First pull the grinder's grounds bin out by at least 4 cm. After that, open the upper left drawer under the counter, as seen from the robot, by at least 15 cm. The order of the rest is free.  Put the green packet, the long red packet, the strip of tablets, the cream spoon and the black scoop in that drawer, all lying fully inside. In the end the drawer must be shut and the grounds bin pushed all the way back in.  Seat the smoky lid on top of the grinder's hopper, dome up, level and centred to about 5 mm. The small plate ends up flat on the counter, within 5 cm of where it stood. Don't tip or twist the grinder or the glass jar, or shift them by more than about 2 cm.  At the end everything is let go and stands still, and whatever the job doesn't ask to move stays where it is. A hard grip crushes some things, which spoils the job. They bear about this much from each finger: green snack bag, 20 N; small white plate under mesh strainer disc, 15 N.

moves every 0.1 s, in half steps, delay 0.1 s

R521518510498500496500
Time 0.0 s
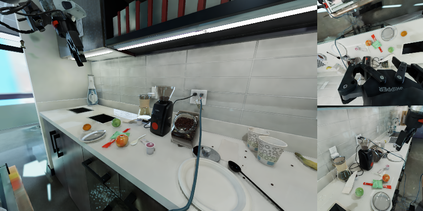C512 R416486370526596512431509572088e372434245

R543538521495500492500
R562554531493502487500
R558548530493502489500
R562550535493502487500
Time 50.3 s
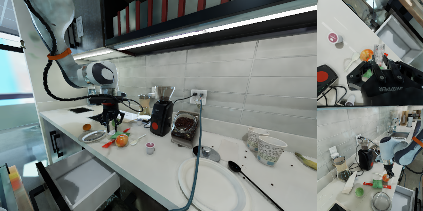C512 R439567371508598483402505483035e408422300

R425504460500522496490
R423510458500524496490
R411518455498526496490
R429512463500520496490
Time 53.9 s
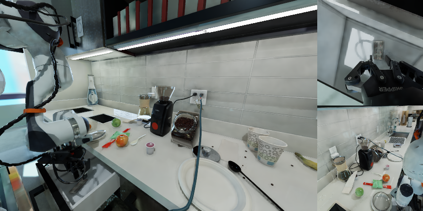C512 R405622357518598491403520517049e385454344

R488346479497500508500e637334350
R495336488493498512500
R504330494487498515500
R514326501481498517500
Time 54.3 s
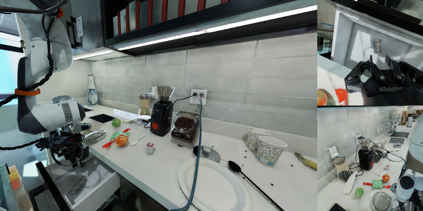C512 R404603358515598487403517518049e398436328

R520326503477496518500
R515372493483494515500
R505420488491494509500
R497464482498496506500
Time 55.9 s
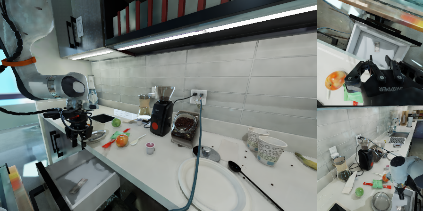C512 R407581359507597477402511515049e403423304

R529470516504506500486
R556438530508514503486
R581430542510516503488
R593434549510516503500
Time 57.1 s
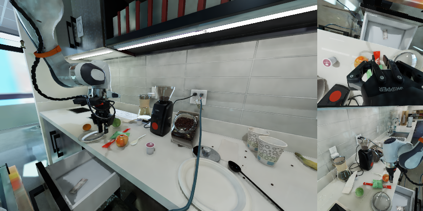C512 R433567372503599487405506531034e406421298

R584508552500510504500
R569510543500508504500
R573512543500508504500
R577512546500508504500
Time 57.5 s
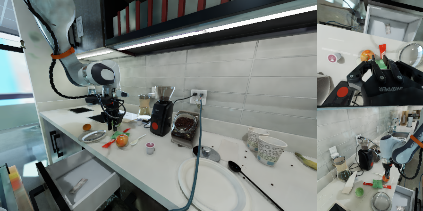C512 R443566377501599490406504535034e410423302

R588510553500510504500
R573512543498508502500
R577518546498508502500
R579524548500508502500
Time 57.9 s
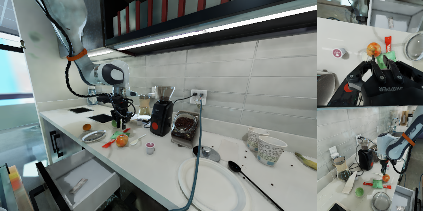C512 R453566382499600492408503539034e413424306

R585526550500508504500
R573526541500506504500
R567532537
R558538532498504502500
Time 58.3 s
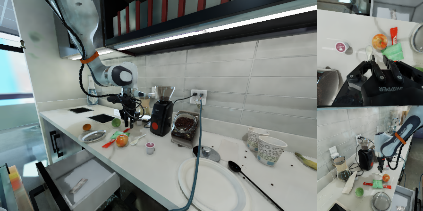C512 R462567388498600494410501543034e417427311

R550538530
R546538527
R540534525
R537532521498502500500
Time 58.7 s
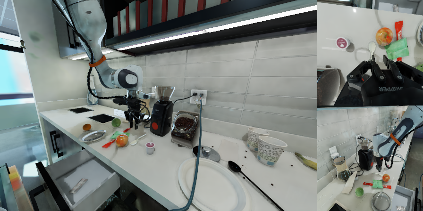C512 R467570390497600494410500544034e421430315

R535528519
R533526518
R533526518
R533526516498502500500
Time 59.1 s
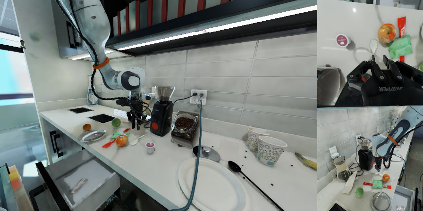C512 R469571392497600494410500544034e422431318

R529526514
R523524512
R519520509
R518518507
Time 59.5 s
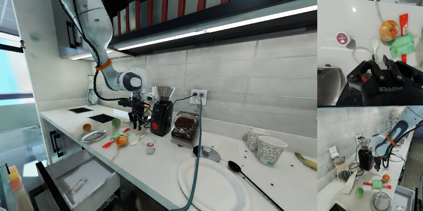C512 R471572393497600494411500545034e423432319

R516516507
R516516505
R514516505
R510512505
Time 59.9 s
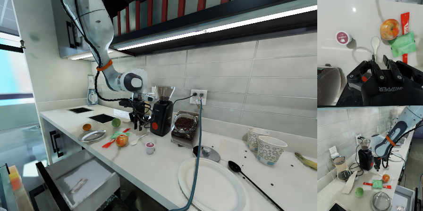C512 R473573393497600494411500545034e424433320

R504508504
hold
R496498500
R496494498
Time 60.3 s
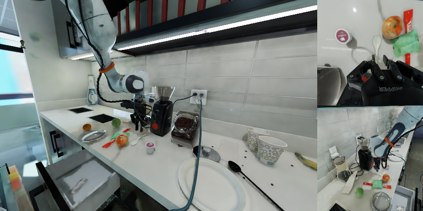C512 R473575394497600493411500545034e425434322

R496494498
R498494496
R498494496
R498494496
R498494498
R498494498
R498496498
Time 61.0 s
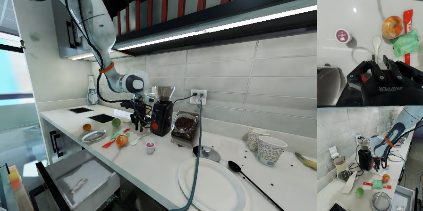C512 R473575394497600493411501545034e425434322

R498498498
R498500498
R496500496
R496500496
R496500496
R498500498
R498500498
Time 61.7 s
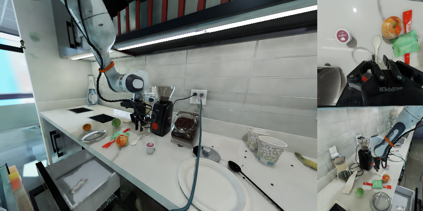C512 R473574394497600493411501545034e425434321

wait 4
R500526500502498500500
R498546498
R500562498502496500500
R502560502502494500500
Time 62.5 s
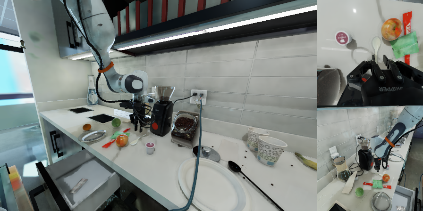C512 R472577392497600493411500545034e425435322

R505560508502494500500
R507554513
R509548515
R509544517
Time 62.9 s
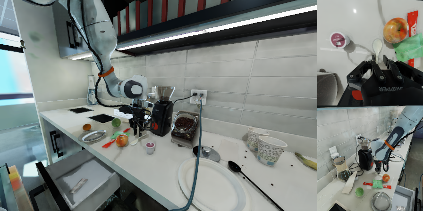C512 R472583391496600492410500544034e426437324

R509536517
R509534519
R509534519
R509534519
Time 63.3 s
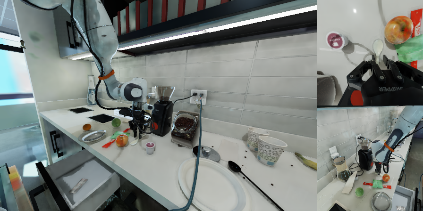C512 R472586391497600492410501544034e427438326

R511532519
R511530519
R510526521
R510522521
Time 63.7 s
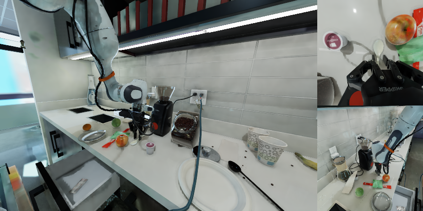C512 R471587390497600492410501544034e428439327

R510520521
R510518521
R510518521
R511518517
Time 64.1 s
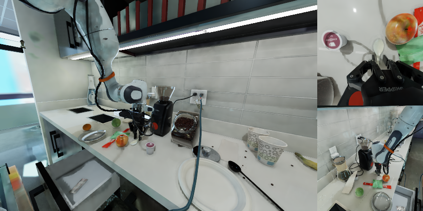C512 R472588392497600493410500543034e428440328

R509514513
R506508506
R502502502
R500500500
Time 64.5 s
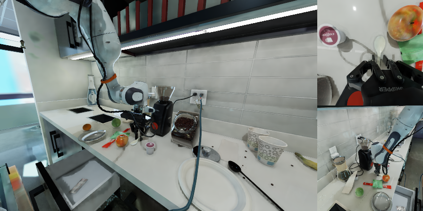C512 R473590393497600493410500543034e429441329

hold
hold
hold
hold
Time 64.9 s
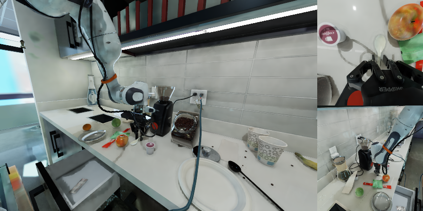C512 R473590393497600494410500543034e429441329

hold
R498498496
R498496498
R498496498500500500466
R498496498500500500466
R498496496500500500469
R500498494498500500478
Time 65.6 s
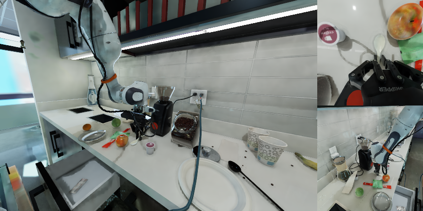C512 R473590394497600494410500543013e429441329

R501498492498500500487
R501498492498500500489
R498498494498500500489
R498498494498500500489
R498498494
R498498494
R498498494
R498498494
R498482494
R498468494
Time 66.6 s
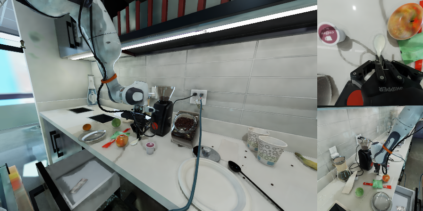C512 R473590394496600494410500543011e429441328

R497436490
R493404489
R489376483
R486360479
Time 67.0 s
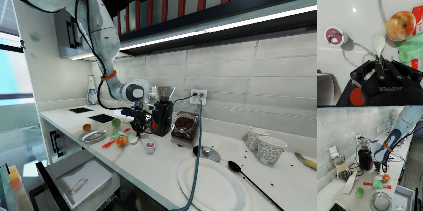C512 R473582392495600492410499543011e427437324

R488390479
R489428483
R493466487
R497490492
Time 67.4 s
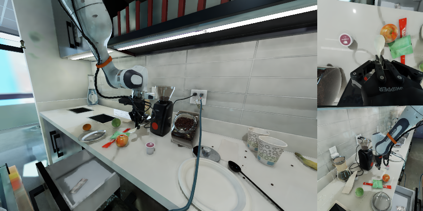C512 R471568390495600493410499543011e423431317

R500496496
R502494502
R504492504
R504492506
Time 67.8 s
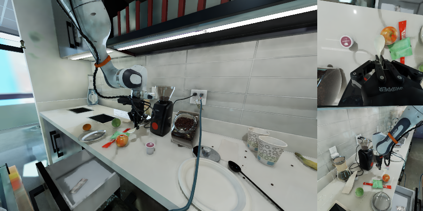C512 R471569389496600492409499542011e422430316

R504492506
R502496504
R502498504
hold
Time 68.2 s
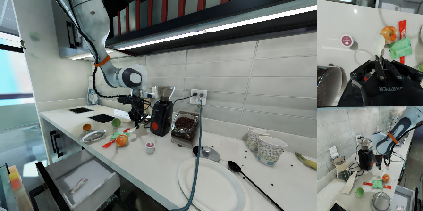C512 R471568390497600493409500542011e422430316

hold
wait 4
R483494491500484502490
R465486481500468506490
R448480472499454508490
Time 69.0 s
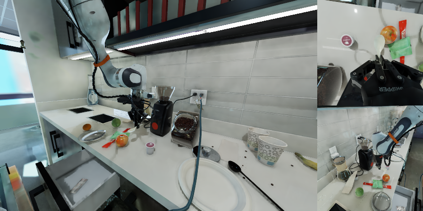C512 R470568389497600493408500539011e421429315

R436472465499446510490
R425472458499444510490
R419472454497442510490
R414476448497442512490
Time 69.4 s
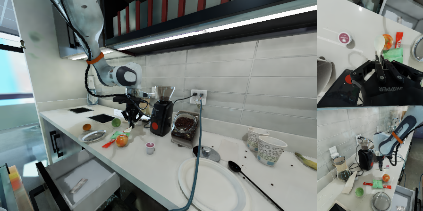C512 R461566386496600492401497514011e418427310

R410478445495440512490
R410480443495440512490
R410482445497442512490
R410484445497442512490
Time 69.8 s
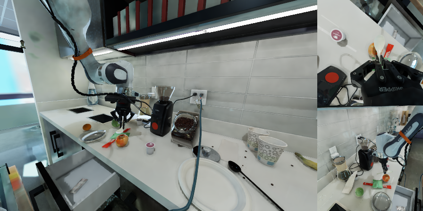C512 R449565379494599488401493486011e413424304

R408486445497442512490
R406492445497442512490
R406496445497442512490
R429496459497458510490
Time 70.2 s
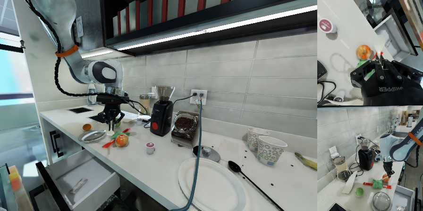C512 R436565372495599485410489459011e408422299

R431504461499462510490
R431510463499460510490
R438512469501466510490
R432522471501466510490
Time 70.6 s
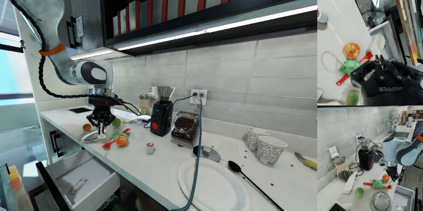C512 R427568366495598481419485443011e405421296

R428532471503466510490
R424540468503464512490
R426550468503466510490
R430560471503468508490
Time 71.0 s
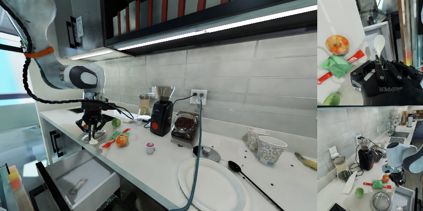C512 R418573360496598481431483430011e403421296

R432568473506470506490
R447556482504478506490
R459566485508486503490
R471576488512490499490
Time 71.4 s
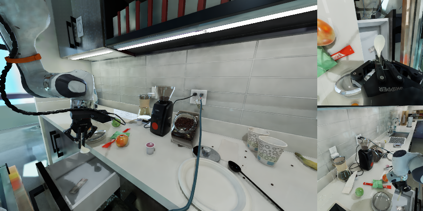C512 R410581356498599483440485422011e403422301

R473590486514492497490
R477576486510494497490
R481582487510498497490
R488588493512500495490
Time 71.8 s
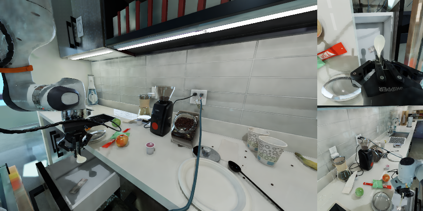C512 R406592353501600491443493418011e404426312

R491598491515502493490
R495610492509502493490
R500618496504500494490
R508608503
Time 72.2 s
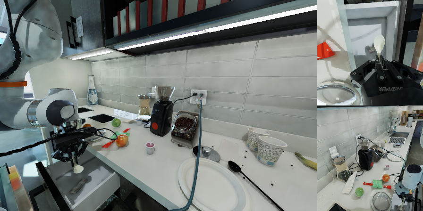C512 R403603350502600498443500418011e400435328

R517612511
R519616515
R517602517
R513598515
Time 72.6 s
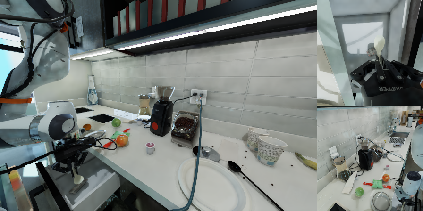C512 R404616350503600498443500418011e395448342

R509592515
R505570514498502498514
R503548512500502498514
R501530512500502498514
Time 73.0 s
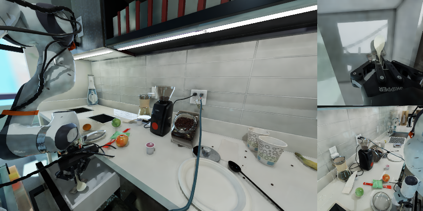C512 R405624350504600498443500418019e393457350

R499518512500502498506
R499480510
R501446508
R502414506
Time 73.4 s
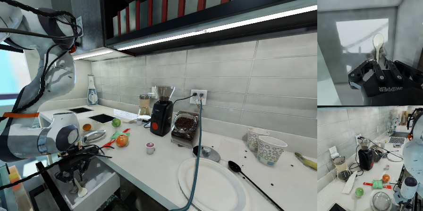C512 R404624351504600499443501418025e393456348

R504388500
R504372498
R504366496496500500500
R508358503488500505500
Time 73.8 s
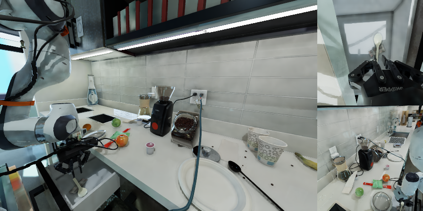C512 R404610352505600499442501418025e396443337

R513350509479500510500
R526342522471500516500e566384286
R546328533464500519500e523406297
R544356529471498516500e494432339
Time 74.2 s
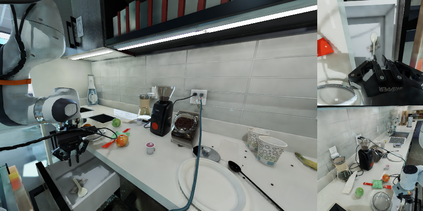C512 R405595353500599489441491420025e404429317

R524388526479496514500e480456386
R501430516491496511500
R490468503495496508500
R488492495495498508500
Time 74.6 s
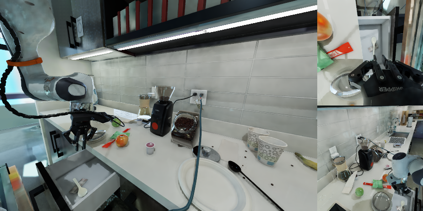C512 R409582357497598482442484420025e403422303

R490498495495498508500
R494498498495498508500
R496496502496498506500
R498496504
